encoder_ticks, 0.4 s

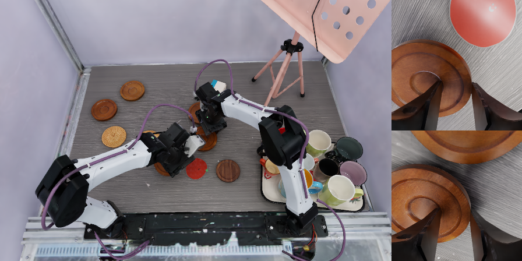R joints 36 124 94 -43 0 11, 358 -32 21, 24 18 -95, 44 -90 -6, 36. L joints -47 82 51 -37 0 8, 197 102 63, 25 -27 -93, -81 -58 -5, 37. Camera -172 10 951, 50 2 -86, -1 -100 -2
2457,3455,3117,1559,2050,2169,36,1515,2979,2627,1625,2043,2141,37

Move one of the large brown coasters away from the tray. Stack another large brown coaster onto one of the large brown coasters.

2456,3456,3116,1556,2054,2170,66,1515,2979,2627,1625,2043,2141,23
